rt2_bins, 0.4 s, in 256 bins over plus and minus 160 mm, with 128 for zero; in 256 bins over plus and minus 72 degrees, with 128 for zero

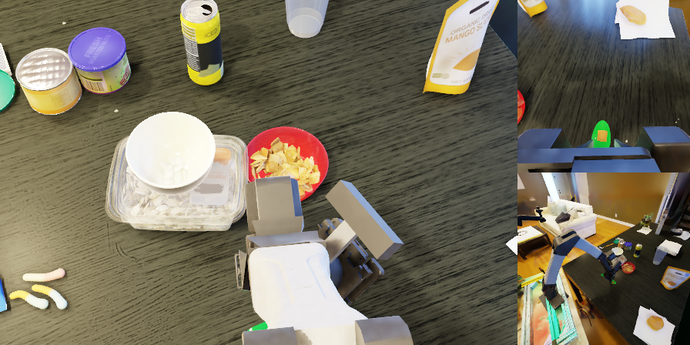R 374 -207 35, 4 -66 -75, -99 -12 5, 33. Camera 147 -3 788, 49 -22 -84, -42 -91 0

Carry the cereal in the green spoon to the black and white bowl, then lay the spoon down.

0 119 182 118 103 133 116 116
